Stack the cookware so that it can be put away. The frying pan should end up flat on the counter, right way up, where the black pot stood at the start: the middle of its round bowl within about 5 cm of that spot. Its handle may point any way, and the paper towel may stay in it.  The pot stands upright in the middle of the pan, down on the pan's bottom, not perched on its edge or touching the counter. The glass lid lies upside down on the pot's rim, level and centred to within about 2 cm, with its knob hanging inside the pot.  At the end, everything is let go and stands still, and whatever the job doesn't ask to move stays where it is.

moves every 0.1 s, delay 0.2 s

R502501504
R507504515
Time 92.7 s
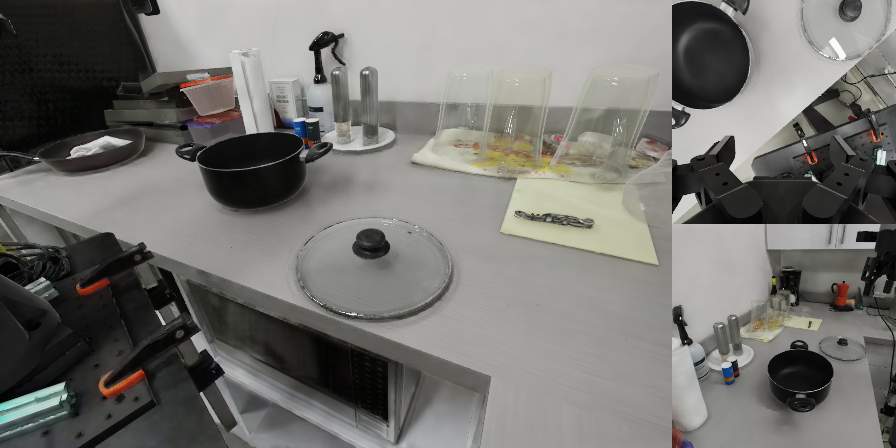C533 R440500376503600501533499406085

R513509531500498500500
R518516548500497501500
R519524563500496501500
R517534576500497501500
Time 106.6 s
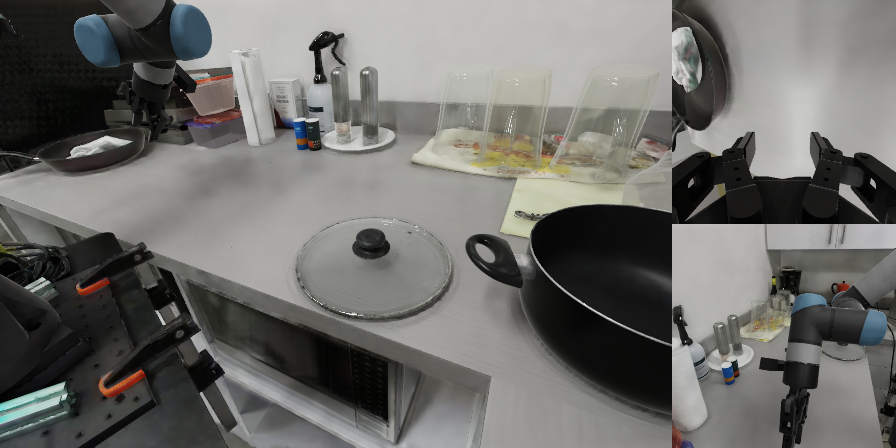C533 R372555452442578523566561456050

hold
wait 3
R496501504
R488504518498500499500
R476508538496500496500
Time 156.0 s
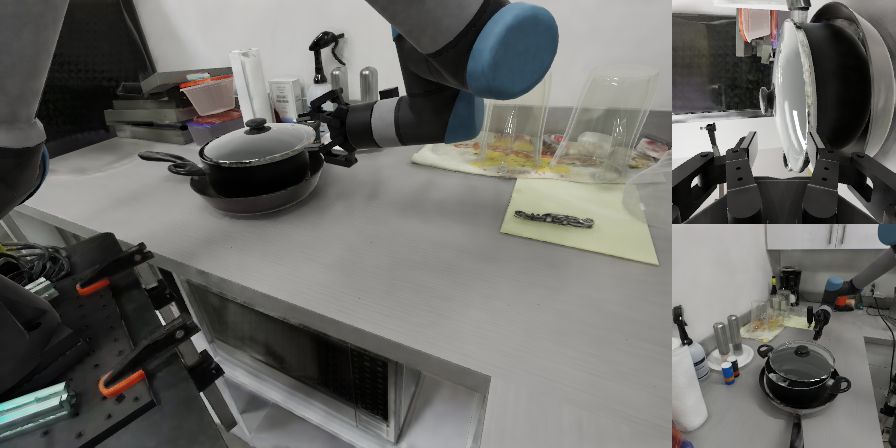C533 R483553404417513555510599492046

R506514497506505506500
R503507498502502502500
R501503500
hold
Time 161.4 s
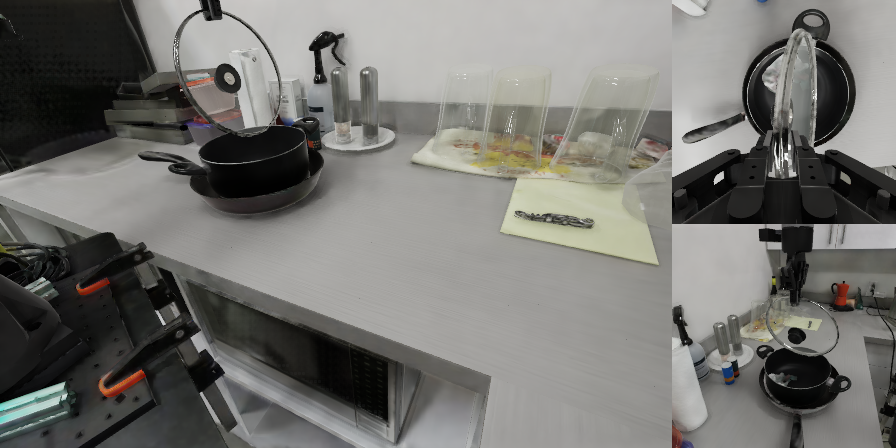C533 R441499438500600500595500469015

R501500501500438500490
R501499501500439500490
R500499500500438500490
R500499500500439500490
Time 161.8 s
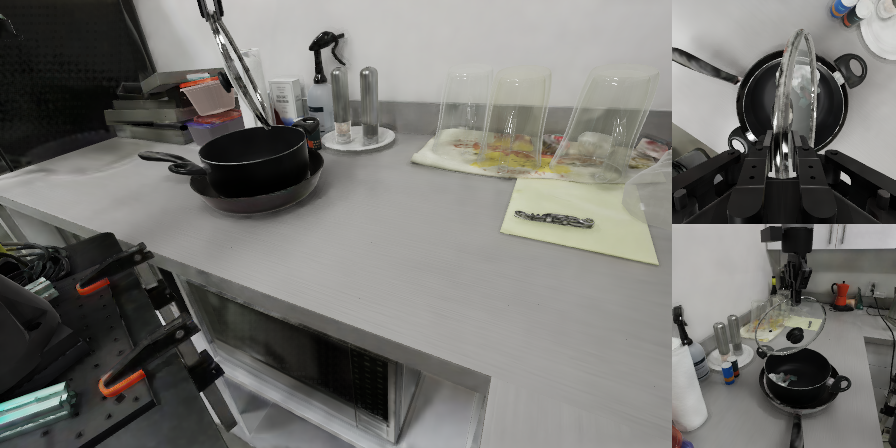C533 R441500438500600500593500537015

R500499500500438500490
R500499501500439500490
R500499501500438500490
R500499501500438500490
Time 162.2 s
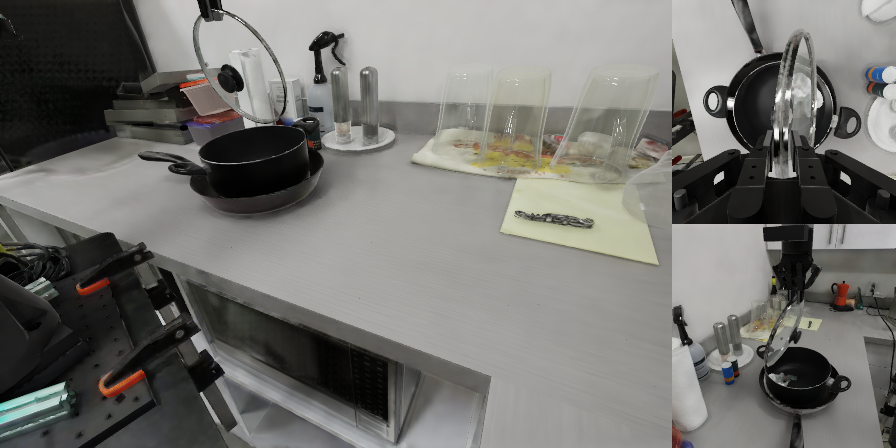C533 R441500438500600500541500591015

R501498500500438500490
R501498500500438500490
R501499500500438500490
R500498501501438500490
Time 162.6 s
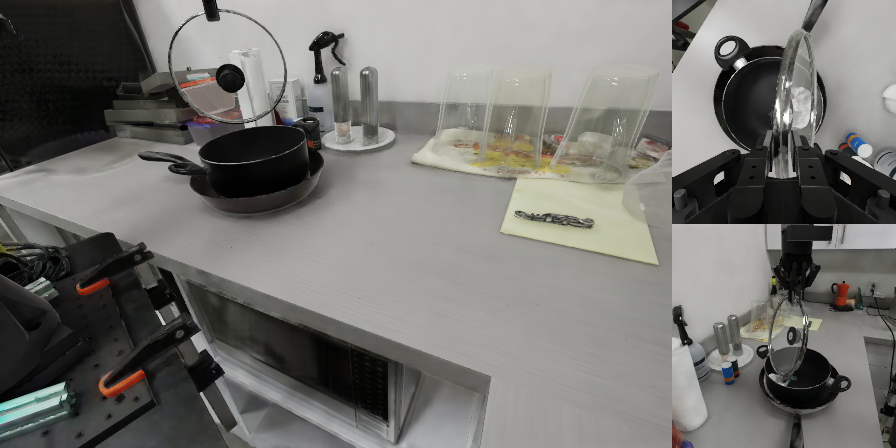C533 R441500438500600499464500593015

R500498501501461500490
R501498501500483500490
R501499500
hold
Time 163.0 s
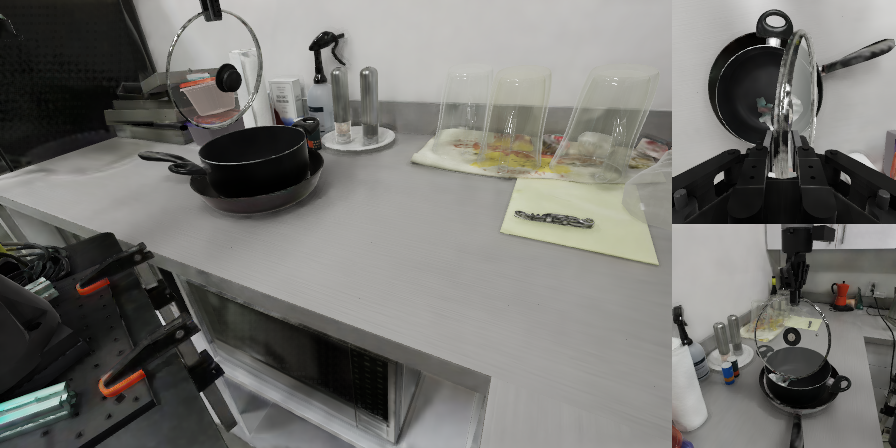C533 R441499438500600500421500561015

hold
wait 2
R500504501504500504490
R501509502507500508490
R501514501507500508490
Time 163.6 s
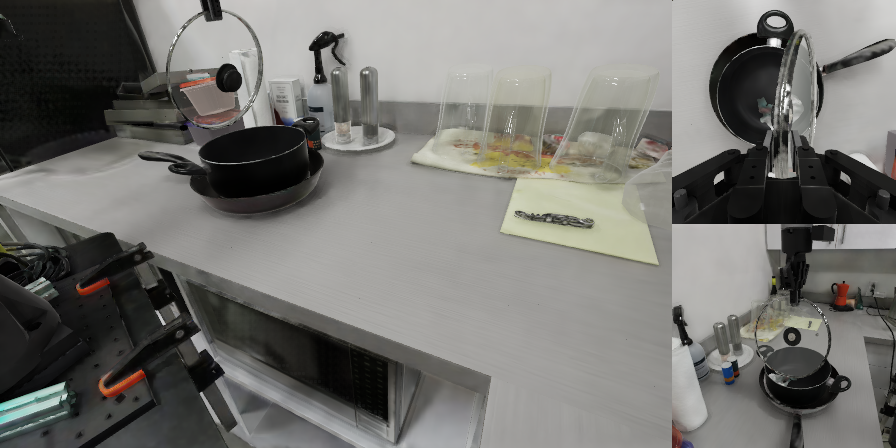C533 R441500438499600500421499561015

R502515500505500506490
R501516498503500504490
R502516498503500505490
R501516498503500505490
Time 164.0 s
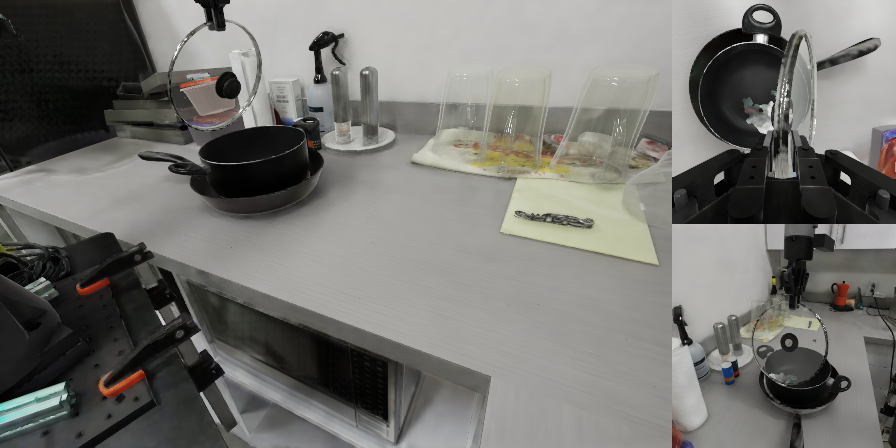C533 R441505438490599508422487561015

R502516498504500505490
R502515498504500504490
R505513496504500504490
R507511494504500505490
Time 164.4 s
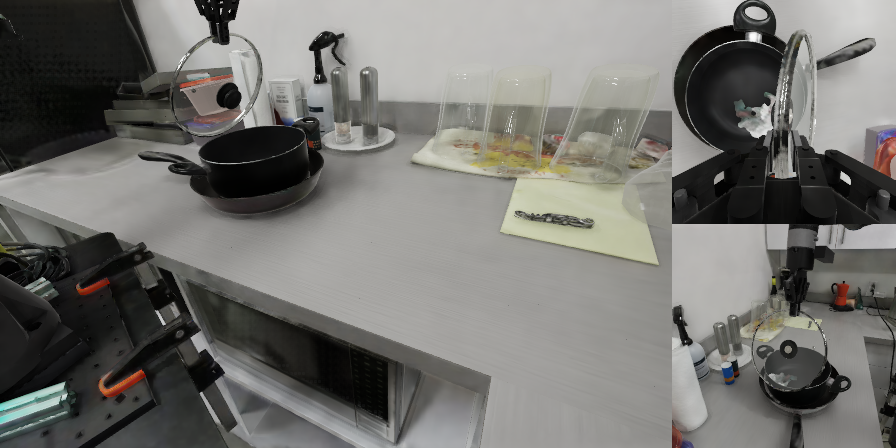C533 R442511438484598512422480560015

R509511492504500506490
R509511492505500506490
R509511492505500506490
R506507494504501504490
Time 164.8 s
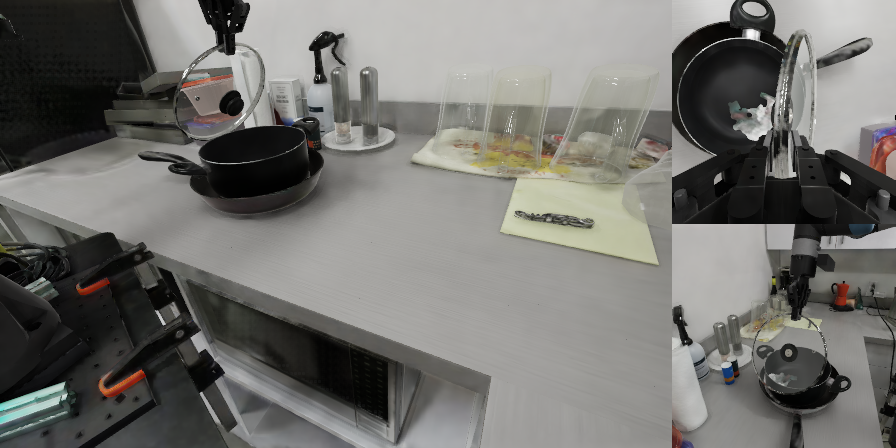C533 R445515435477596518424471558015

R507506494503500505490
R508507493504500505490
R510509491505500506490
R510510491505501506490
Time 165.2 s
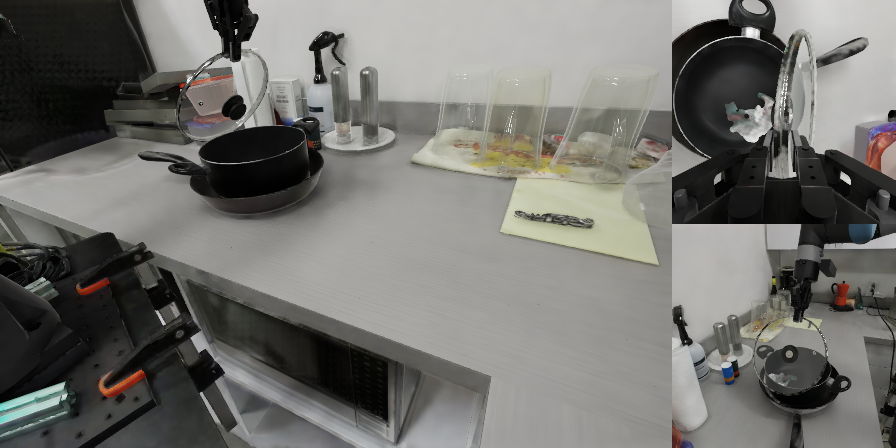C533 R448517433472594522426465557015

R510509491505500507490
R509508493504500506490
R508509493504500506490
R508510493504500506490
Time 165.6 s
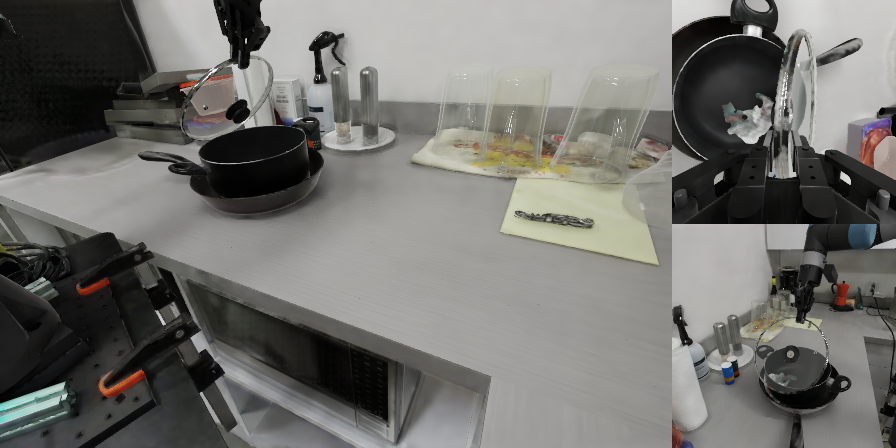C533 R452520430465590527429456555015

R509511491505500507490
R509512491505500507490
R509512492505500507490
R507511493504500506490
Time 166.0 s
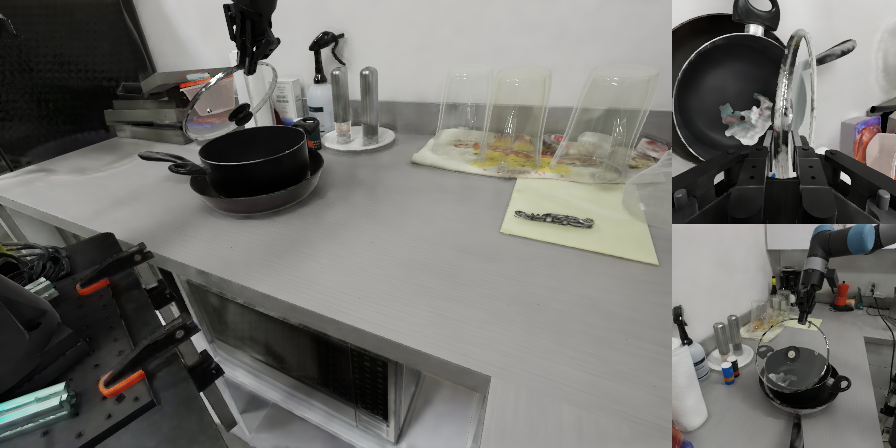C533 R455523428459585533433448552015

R506511494504500506490
R506512493504500506490
R508514493504500507490
R508514493504500507490
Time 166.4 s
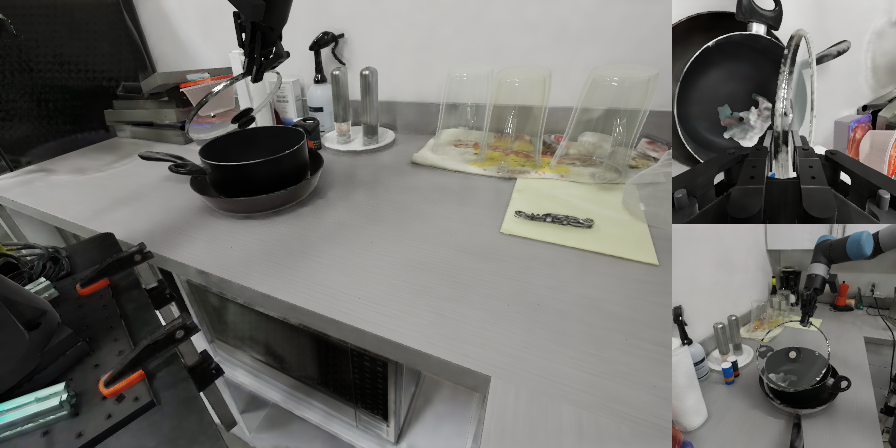C533 R458526426453580537436440549015

R508514493505500507490
R506511494504500506490
R505512494504500506490
R505513494504500507490
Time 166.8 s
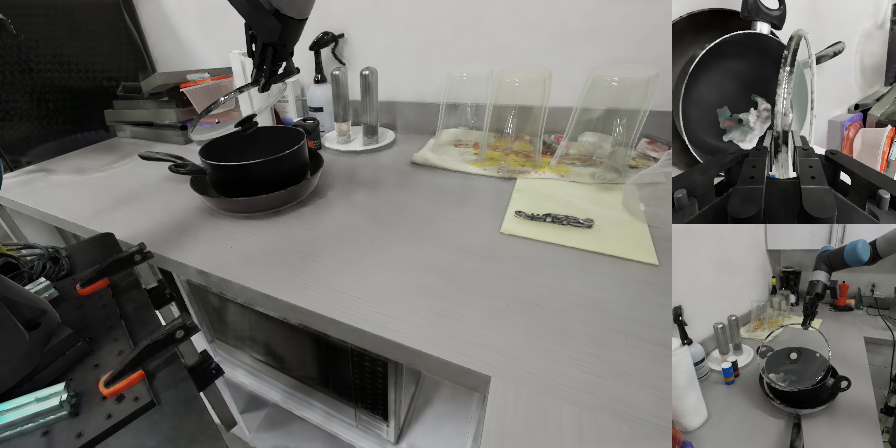C533 R461531423447574541441433545015

R507515494505501507490
R507514494505501507490
R506514494505500507490
R505513494504500506490
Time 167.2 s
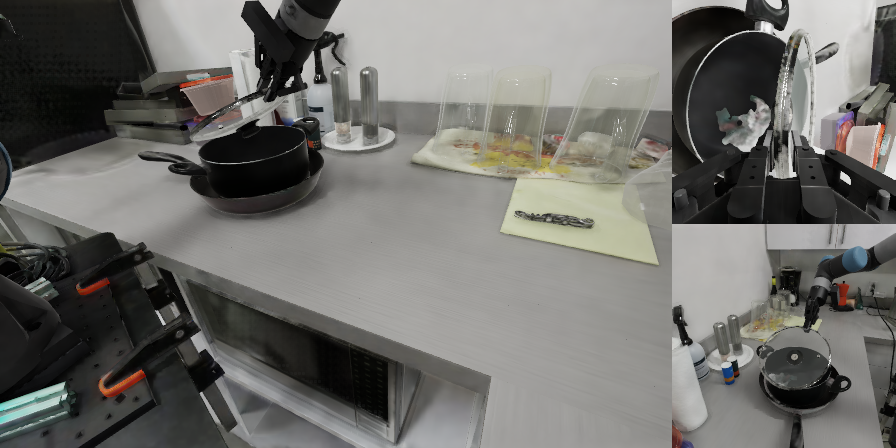C533 R464535421442568545446427542015

R506514495504500506490
R506514495504501506490
R507515495505500507490
R506514494504500506490
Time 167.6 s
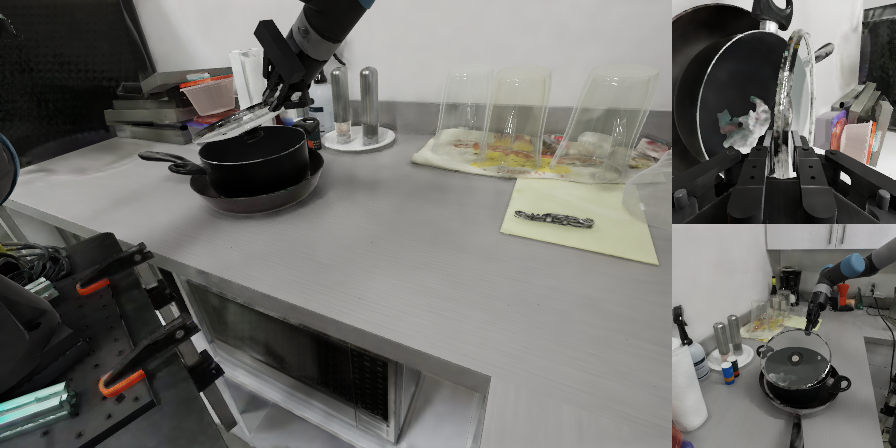C533 R466539419437561549452421537015

R507515494504500506490
R506515494504500506490
R505511496504500505490
R505510496503500504490
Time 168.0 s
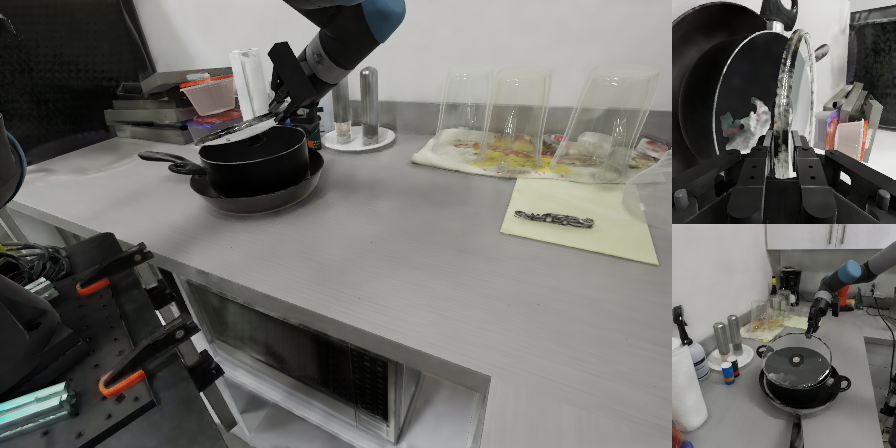C533 R468544417433554552457416533015

R507510495503501504490
R509513494503501505490
R509513493504501505490
R509512494503500505490
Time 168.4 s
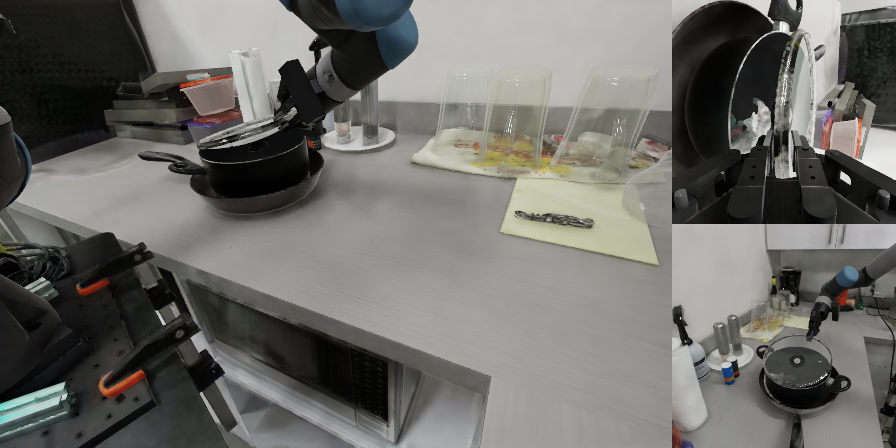C533 R470548415431548554462413530015

R508513494503500504490
R508513495502500504490
R507515494502500503490
R507513495502500503490
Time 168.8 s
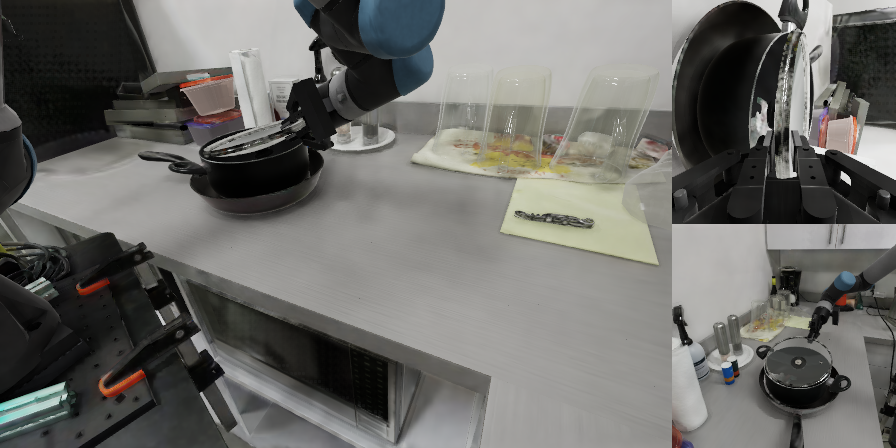C533 R473552413429543555466410526015

R504509497501500502521
R501504499500501501521
R500501500500501500521
R500501500500500500512
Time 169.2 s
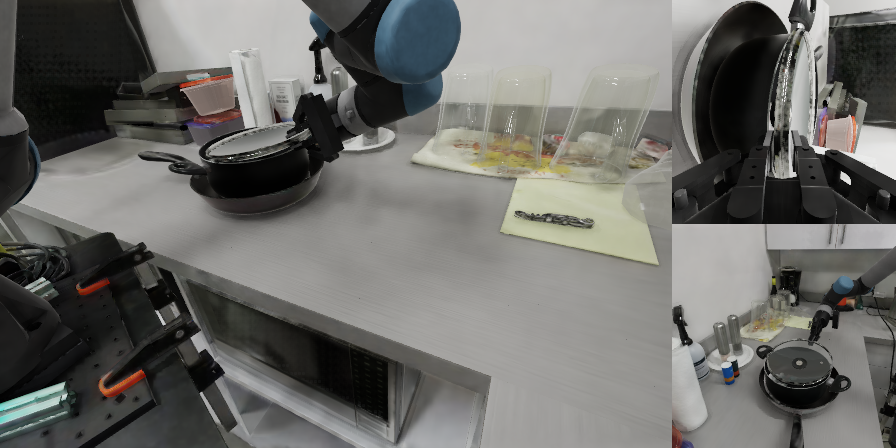C533 R475555412428541556468409525023

hold
hold
hold
hold
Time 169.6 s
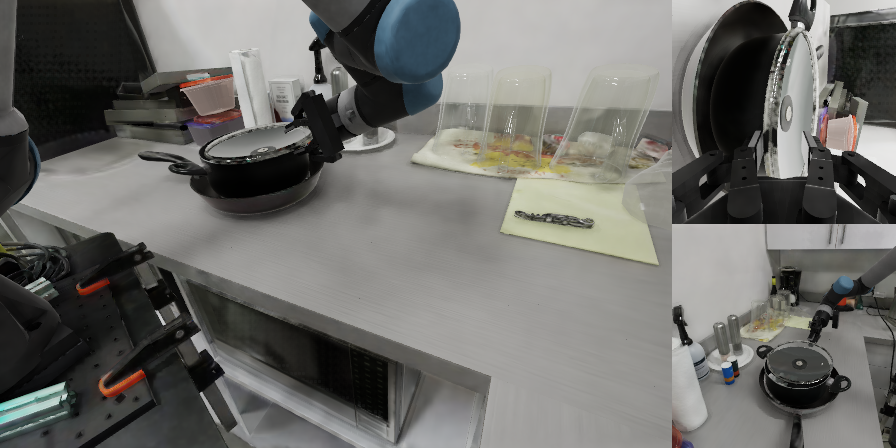C533 R475555412428541556468409525035

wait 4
R504499496
R509498492
R511498491
R506494495
R502489499
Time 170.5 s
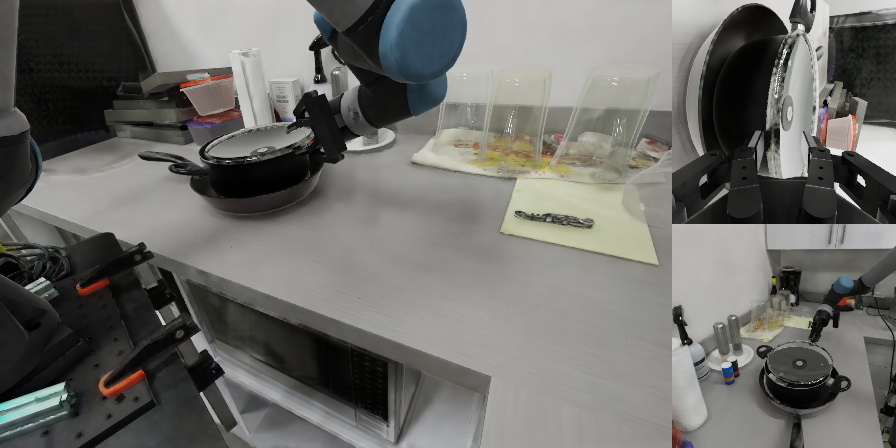C533 R477555410428541556468409525035

R496492504
R492497508
R488502511
R487501511
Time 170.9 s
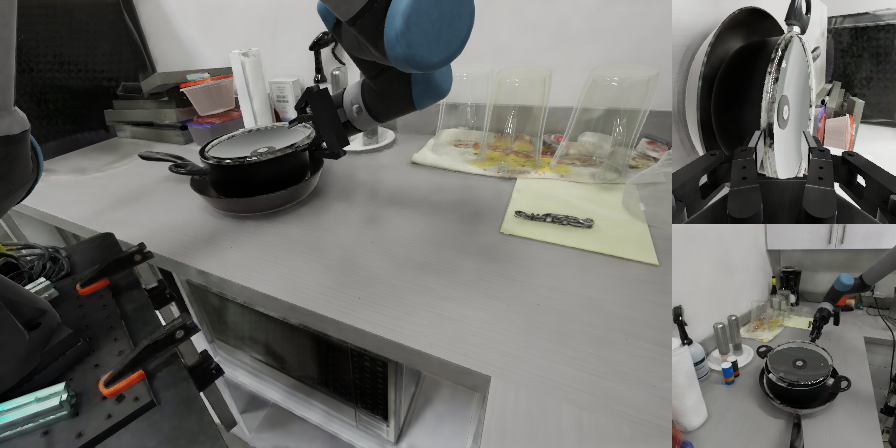C533 R476553411428541556468409525035

R490501508
R493500505
R496499503
R497498503
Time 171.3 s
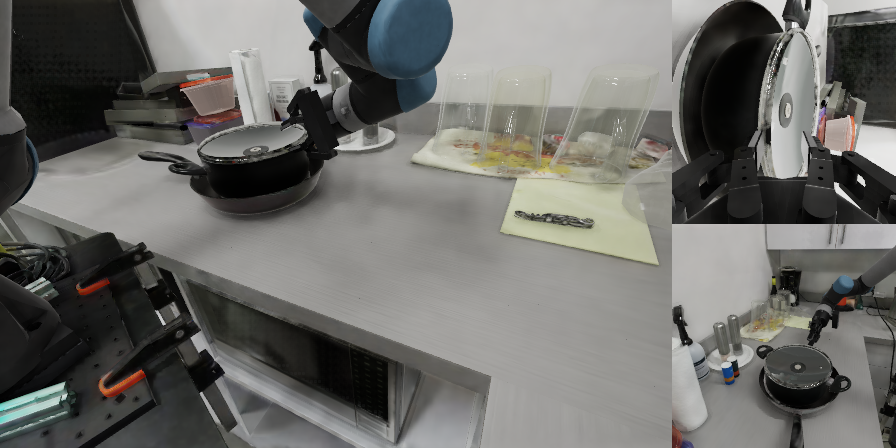C533 R473554414428541556468409525035

R498498502
R506487496
R513476490
R522459483495500494540
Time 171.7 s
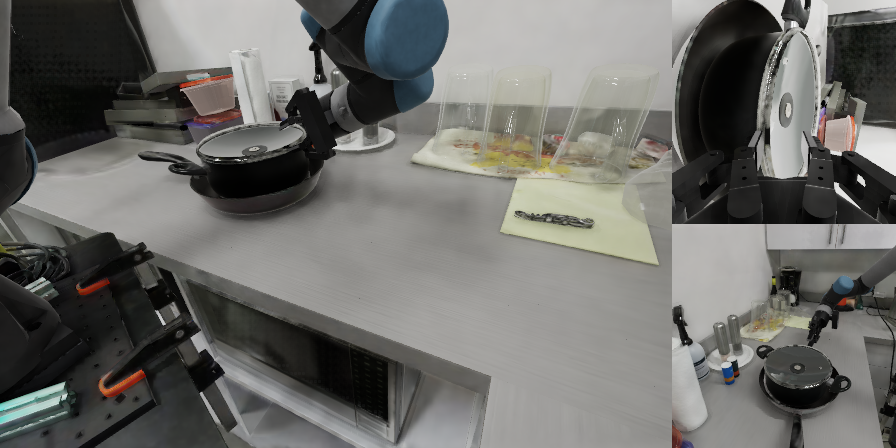C533 R472554414428541556468409525035

R526451480490500487540
R526442480487500482540
R525439481487500482536
R515459489492501489524
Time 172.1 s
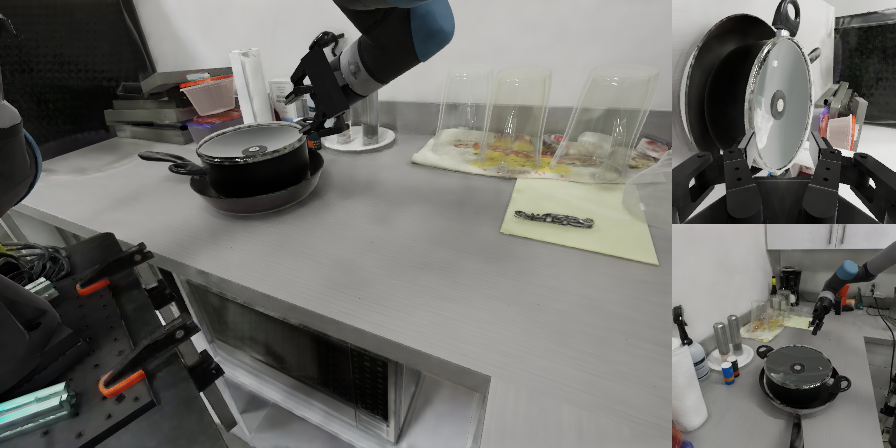C533 R482535407435557550455418535067

R507481495496501495512
hold
hold
R501498500
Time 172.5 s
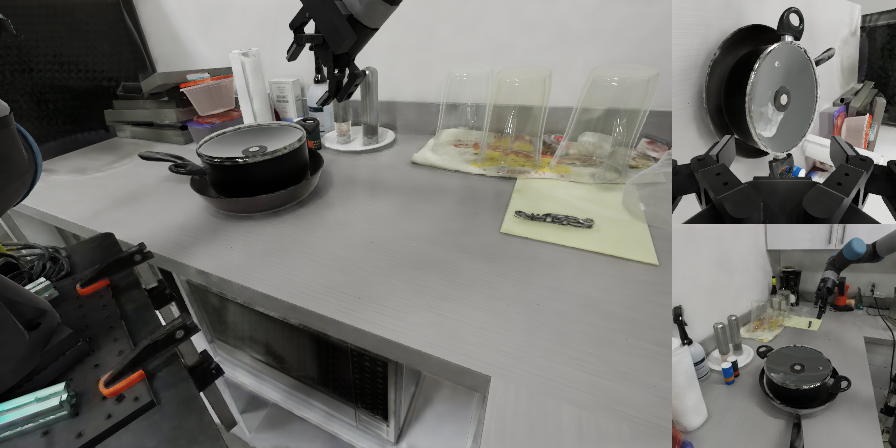C533 R484528405439564547450423540085

R501498500
hold
hold
hold
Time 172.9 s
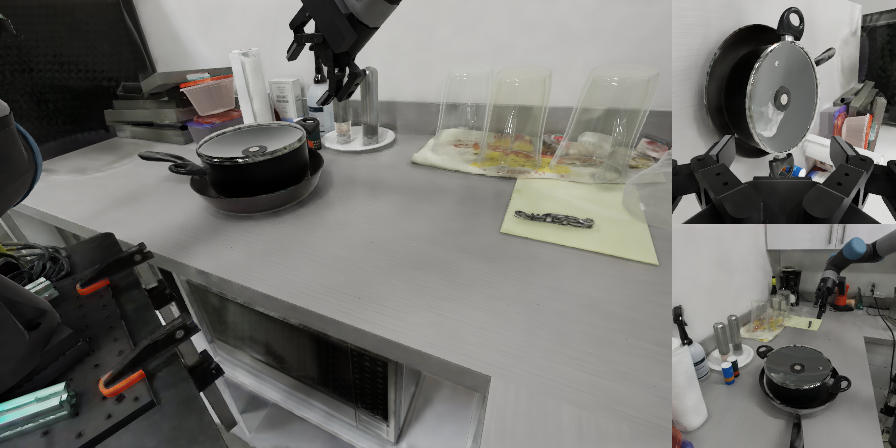C533 R484528405439564547450423540085

hold
hold
hold
hold
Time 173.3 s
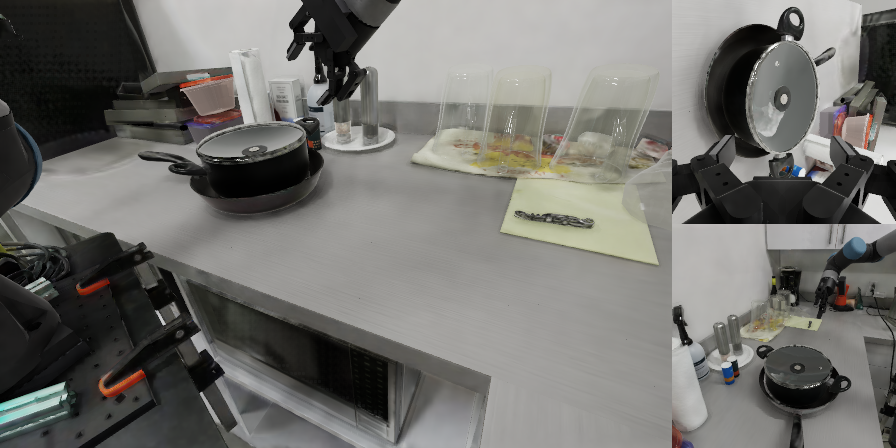C533 R485528405439564547450423540085

hold
hold
hold
hold
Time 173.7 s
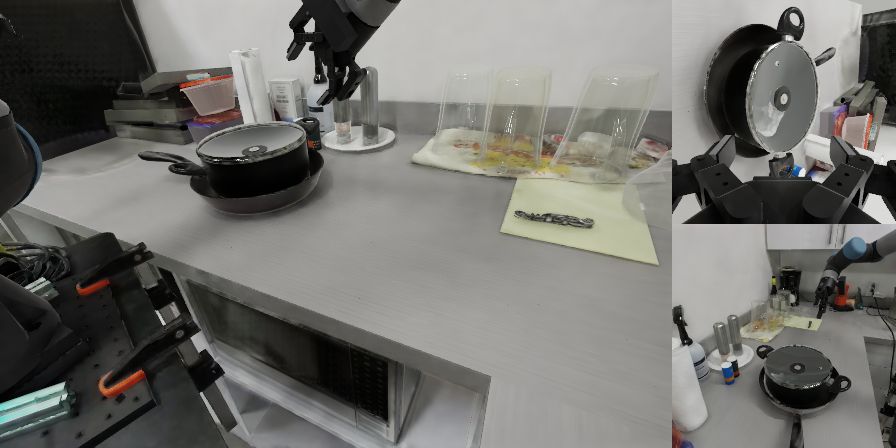C533 R485528405439564547450423540085

done
